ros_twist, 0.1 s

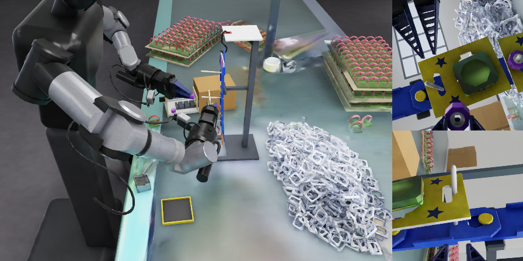R 469 -33 260, 21 98 -3, 11 1 99, 16. L 378 71 238, 79 -59 -13, 5 28 -96, 19. Camera 384 -1032 962, 1 78 -63, 100 -2 -1

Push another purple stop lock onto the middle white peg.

right_twist: {linear: {x: 0.000, y: 0.000, z: 0.000}, angular: {x: 0.00, y: 0.00, z: 0.00}}
right_gripper: {position: 0.015}
left_twist: {linear: {x: 0.017, y: -0.058, z: 0.039}, angular: {x: -0.57, y: 0.08, z: 0.44}}
left_gripper: {position: 0.007}
